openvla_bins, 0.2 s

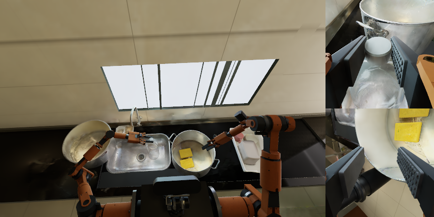R 307 285 1020, -63 59 51, 76 31 58, 42. L -91 252 1156, 92 19 35, 9 76 -65, 29. Camera 1269, -2 -65 -76

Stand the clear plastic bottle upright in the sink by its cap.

128 128 128 128 128 128 153 125 141 138 128 128 128 0
